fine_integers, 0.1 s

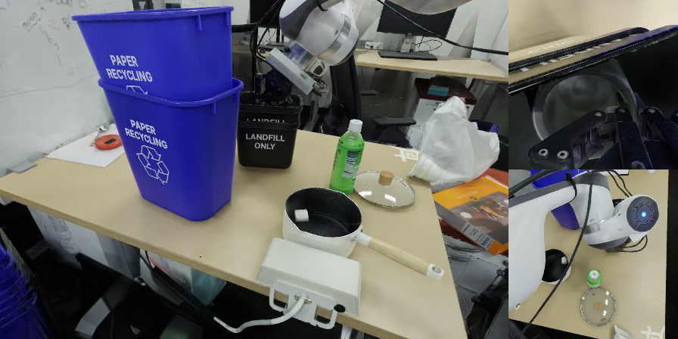R 858 -2 179, 43 35 -83, 70 45 55, 9. Camera 258 506 468, 65 -54 -54, -63 -78 2
85767,-176,17920,13191,24813,7874,939

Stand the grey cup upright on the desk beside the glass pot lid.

86771,-664,23066,14000,25067,8213,0
